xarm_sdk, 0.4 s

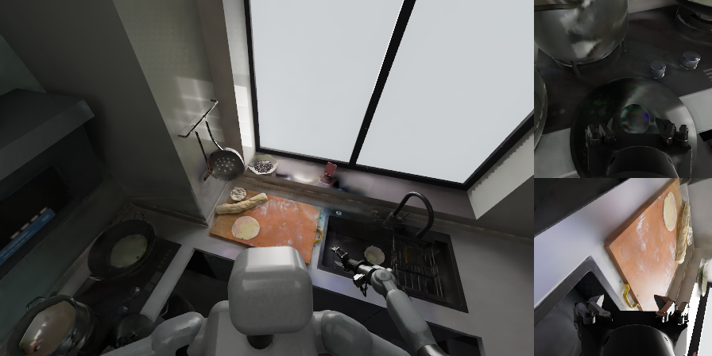R 378 -375 327, 66 41 -63, 53 34 77, 88. L 58 648 255, 38 48 -79, 79 -62 0, 77. Camera -100 -38 1499, 67 -1 -74, -5 -100 -3
right.set_servo_cartesian([378.4, -374.7, 327.3, 129.3, 0.4, 122.1])
right.set_gripper_position(841)
left.set_servo_cartesian([57.6, 648.1, 255.4, 179.8, -37.9, 52.1])
left.set_gripper_position(734)

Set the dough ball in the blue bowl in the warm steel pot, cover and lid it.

right.set_servo_cartesian([378.5, -374.5, 327.5, 129.3, 0.5, 122.1])
right.set_gripper_position(847)
left.set_servo_cartesian([57.8, 649.0, 254.7, 179.9, -37.9, 52.2])
left.set_gripper_position(74)
